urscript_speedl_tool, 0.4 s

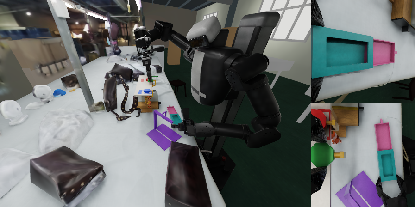R -38 301 836, 17 98 1, 4 0 -100, 42. L 182 653 740, -12 57 81, 99 0 15, 79. Camera 662, 0 52 86, 100 1 0

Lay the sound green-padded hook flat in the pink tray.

speedl(in_tool([0.053, 0.002, -0.025, 0.00, 0.00, 0.00]), a=5) # right
rq_move(254) # right
speedl(in_tool([0.000, 0.000, 0.000, 0.00, 0.00, 0.00]), a=5) # left
rq_move(61) # left
